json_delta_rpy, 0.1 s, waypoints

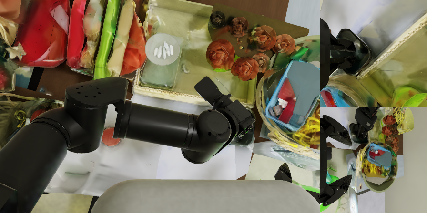R 251 -301 197, 66 -1 -75, -2 -100 -1, 92. L 336 -147 43, 10 -23 -97, 80 -57 22, 11. Camera 161 43 955, 19 5 -98, 27 -96 0

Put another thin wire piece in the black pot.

{"right": {"position": {"x": -0.3, "y": -0.2, "z": 0.0}, "rotation": {"roll": 0.0, "pitch": -0.1, "yaw": -0.1}}, "left": {"position": {"x": -2.7, "y": 5.8, "z": 18.2}, "rotation": {"roll": 0.5, "pitch": 0.5, "yaw": 0.0}}}
